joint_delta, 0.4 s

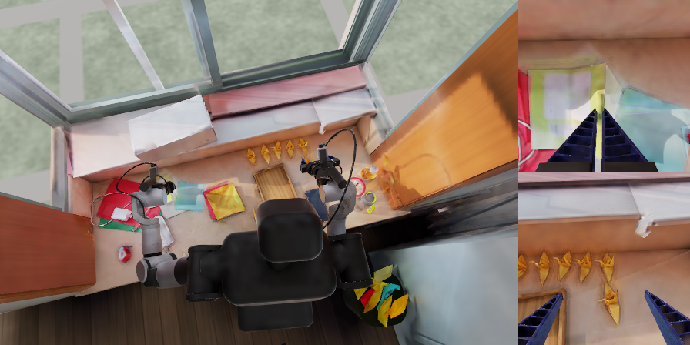R joints -10 -8 -8 -137 -14 86 -93, 437 -235 195, 80 9 -60, 12 -99 1, 103. L joints -4 46 15 -97 44 72 85, 396 480 70, 49 7 -87, 13 -99 0, 8. Camera 0 49 1330, 32 -2 -95, -8 -100 -1

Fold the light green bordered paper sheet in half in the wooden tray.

L511516521461514531485492
